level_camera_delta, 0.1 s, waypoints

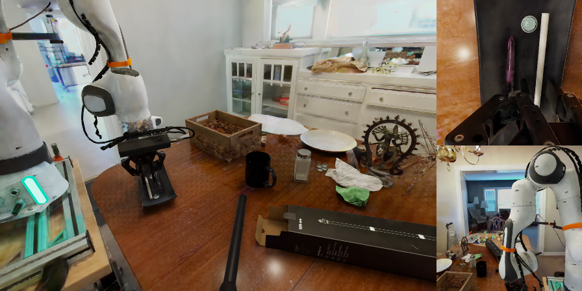R -255 412 584, -1 100 -2, -92 -2 -40, 27. Camera 454, -3 46 89, 100 6 0

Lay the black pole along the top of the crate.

R520459469502498499537
